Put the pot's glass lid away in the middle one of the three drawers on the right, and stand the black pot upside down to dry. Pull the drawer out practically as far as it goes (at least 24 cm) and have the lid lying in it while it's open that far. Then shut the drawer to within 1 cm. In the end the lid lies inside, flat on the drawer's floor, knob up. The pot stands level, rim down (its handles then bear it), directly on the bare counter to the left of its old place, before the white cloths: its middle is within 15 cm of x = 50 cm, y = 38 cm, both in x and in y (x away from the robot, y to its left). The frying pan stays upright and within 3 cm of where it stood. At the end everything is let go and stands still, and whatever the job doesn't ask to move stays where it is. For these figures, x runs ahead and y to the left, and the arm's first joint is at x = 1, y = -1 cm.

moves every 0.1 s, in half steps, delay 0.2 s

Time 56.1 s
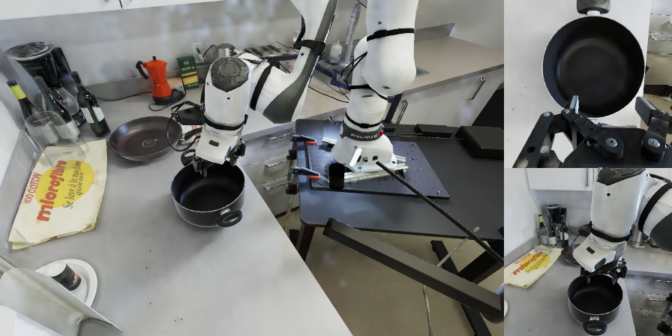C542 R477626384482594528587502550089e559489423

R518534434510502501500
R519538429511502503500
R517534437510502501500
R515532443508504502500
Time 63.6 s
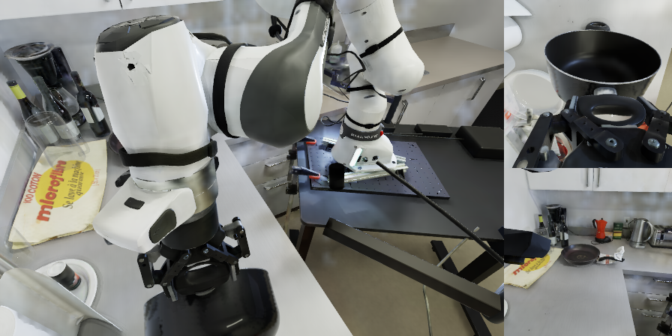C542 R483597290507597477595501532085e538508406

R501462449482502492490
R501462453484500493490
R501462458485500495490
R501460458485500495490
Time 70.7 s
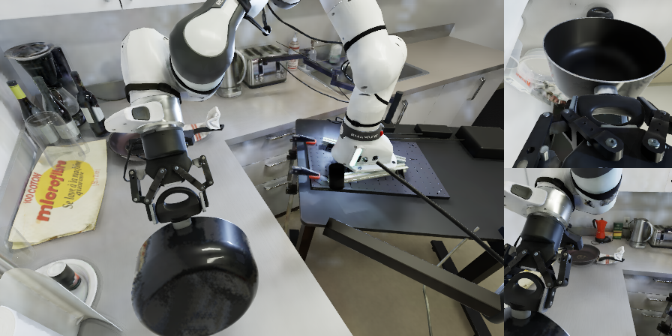C542 R467596324522570432595499530085e530512449

R486558589
R493552571
R494560573
R494566573
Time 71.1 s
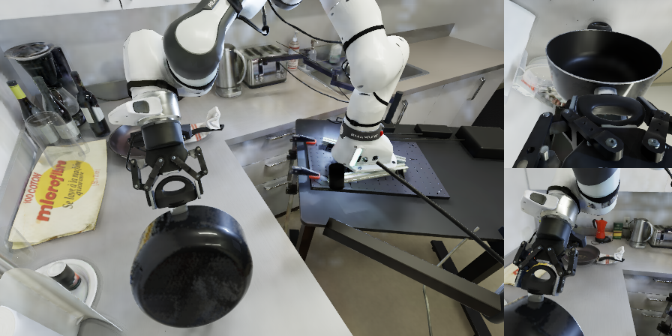C542 R463600334522570432596499529085e530514455

R491574581
R498566564
R499572563
R501576562
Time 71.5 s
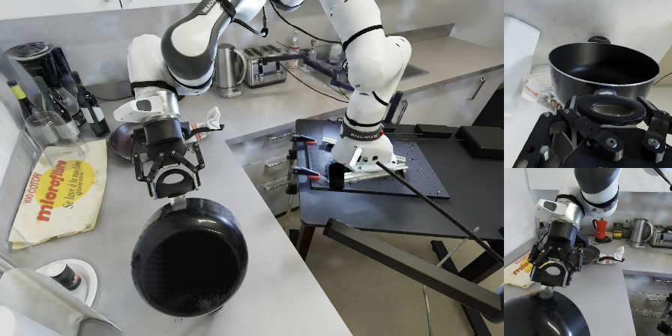C542 R460605345521570432596499529085e531516459

R500584567
R505570553
R504574551
R504576551
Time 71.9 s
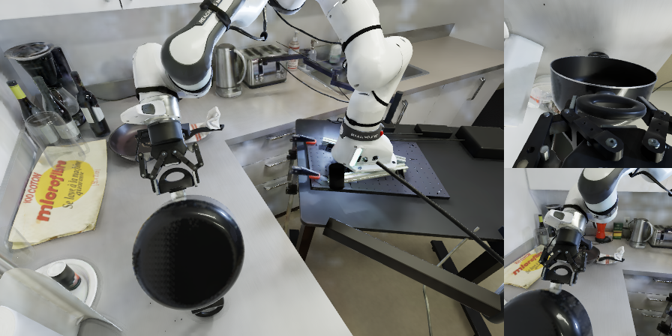C542 R457613354521571432596500529084e530519463

R500584556
R501568541
R500572539
R500576539
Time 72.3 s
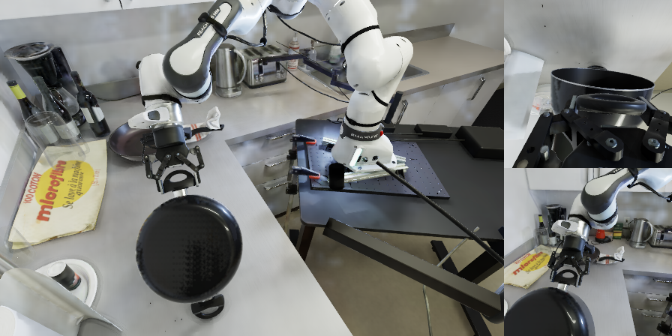C542 R455622362521571433596500529084e529523466

R496586546
R498570533
R499574531
R496580530
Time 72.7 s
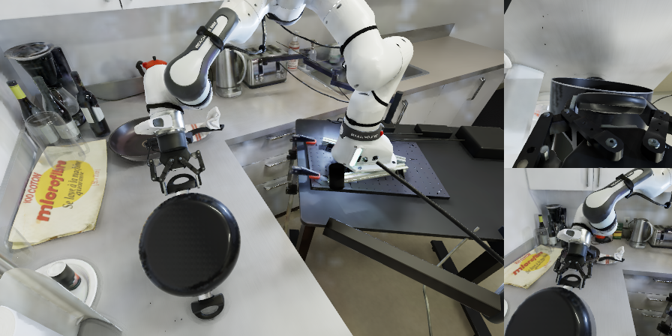C542 R454632369521571433596500529084e527528469

R496590533
R498574524
R496580521
R495584519
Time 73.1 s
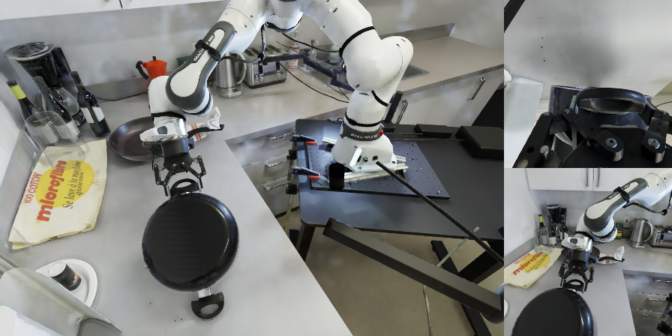C542 R452642374521570432596499530084e525534471

R494596522
R496578514
R495582512504498502490
R496580509
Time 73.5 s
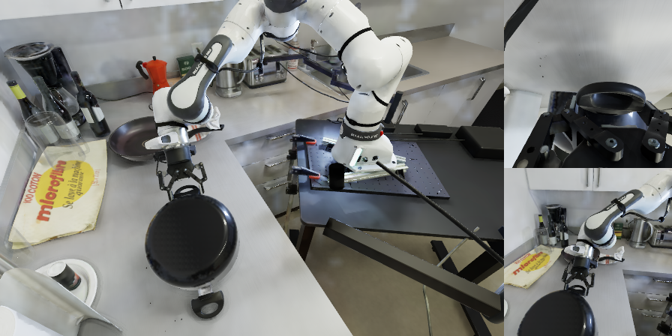C542 R452653378522570432595499530084e523541472

R495580507
R496574505
R497568502
R497558499
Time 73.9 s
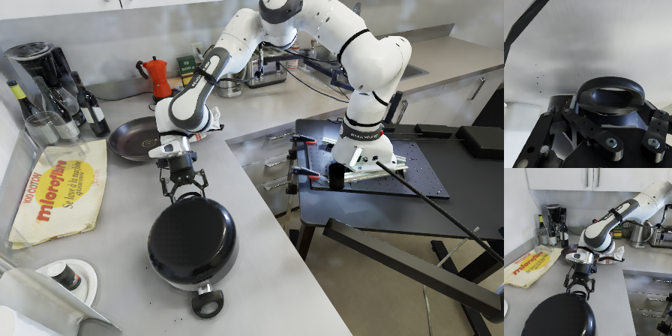C542 R451662381523571433595498531084e521547471

R496550498
R497536495
R499532494
R499530494
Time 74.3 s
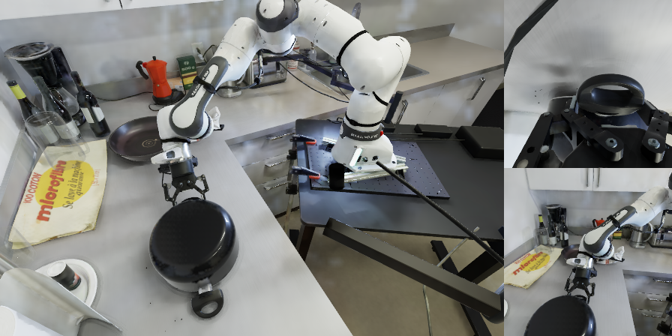C542 R451668382523571433595498531084e520552471

R500532496
R500534496
R500536496
R500532496
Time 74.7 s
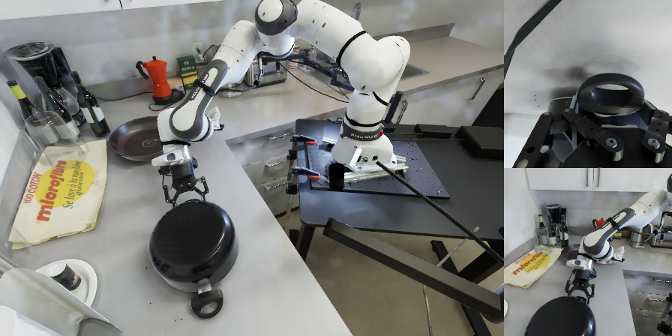C542 R451670382523571433595499531084e519553470

R501528495
R504524495
R504524495
R506522494
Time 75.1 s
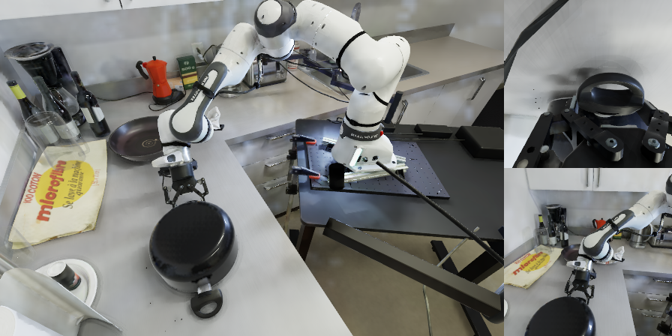C542 R450671382523570433595500532084e519555470

R507520496
R509516495
R510510497
R511506498
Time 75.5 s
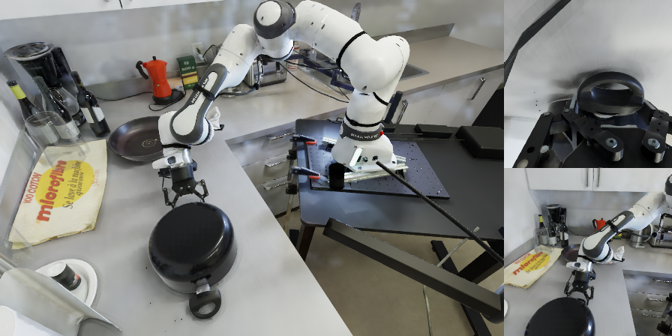C542 R449674381521572434595501531084e519555469

R509504499
R509504499
R509504499501502497514
R509504499501502497505
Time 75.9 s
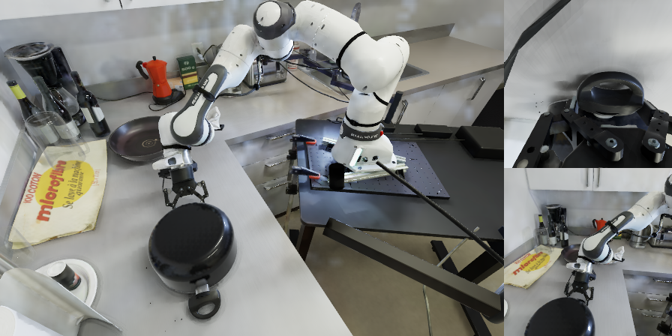C542 R449674381521572434595501531084e518555469

R509504499501502497505
R509502499501500497505
R504496500
R500492500
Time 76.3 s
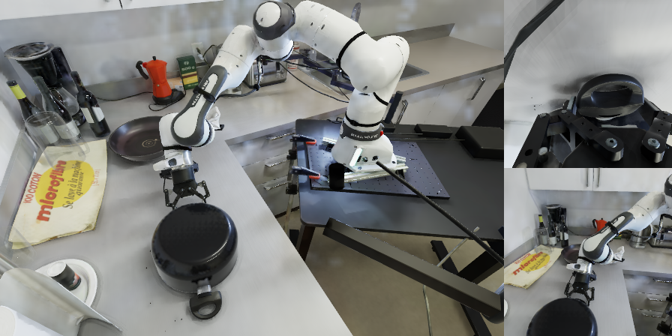C542 R451675381522572434595499530089e518555469

R498492501
R498492501
R498492501
R498492501
